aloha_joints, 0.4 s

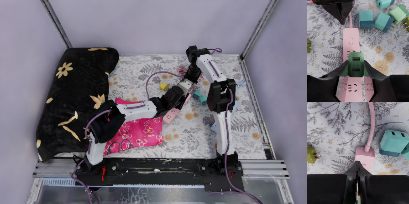R joints 13 139 129 -75 0 42, 449 -173 65, 10 2 -99, -48 -87 -7, 0. L joints -55 114 77 6 -12 -9, 339 -126 104, 66 -56 -50, -65 -76 0, 27. Camera -181 3 952, 51 2 -86, 1 -100 -2
[-0.961, 1.992, 1.346, 0.101, -0.217, -0.161, 0.31, 0.229, 2.420, 2.248, -1.303, 0.004, 0.741, 0.00]

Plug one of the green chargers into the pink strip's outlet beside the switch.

[-0.950, 2.017, 1.356, 0.168, -0.257, -0.157, 0.00, 0.238, 2.406, 2.212, -1.353, 0.038, 0.767, 0.00]
